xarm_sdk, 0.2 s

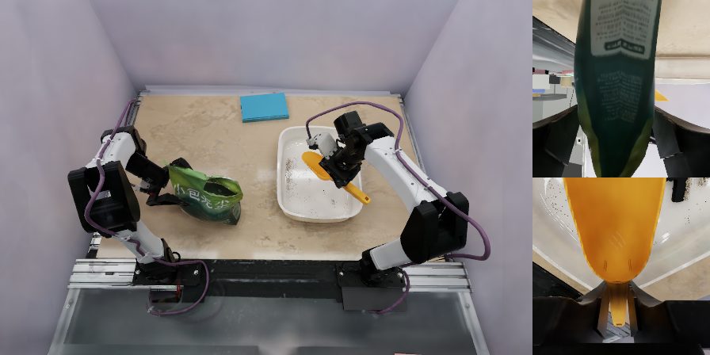R 251 -215 145, 16 18 -97, 78 -63 1, 22. L 212 237 149, -18 -66 -73, 98 -21 -5, 88. Camera -179 9 929, 49 0 -87, 1 -100 0
right.set_servo_cartesian([251.0, -214.7, 145.1, 179.4, -14.0, 51.4])
right.set_gripper_position(211)
left.set_servo_cartesian([211.6, 236.9, 148.9, -176.2, 42.6, 80.6])
left.set_gripper_position(849)

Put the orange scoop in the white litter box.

right.set_servo_cartesian([235.4, -178.5, 123.0, 180.5, -15.7, 63.8])
right.set_gripper_position(0)
left.set_servo_cartesian([211.6, 237.0, 148.8, -176.3, 42.5, 80.5])
left.set_gripper_position(850)
